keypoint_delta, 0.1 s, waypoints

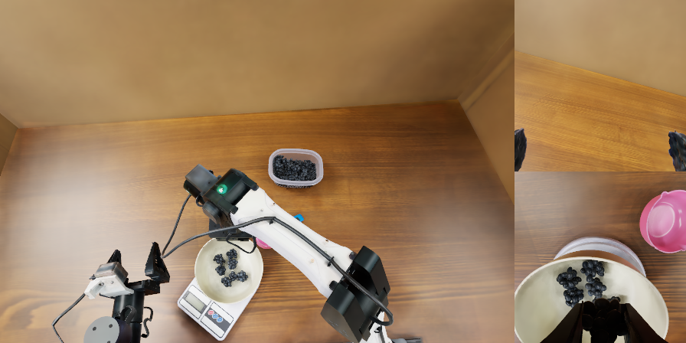R -60 701 207, -3 100 3, 100 3 1, 20. L -274 670 156, -10 8 99, 96 -25 12, 88. Camera 865, -1 88 47, 100 1 0

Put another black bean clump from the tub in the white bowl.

R491514467509500502500498501 L500500500501499500501499500
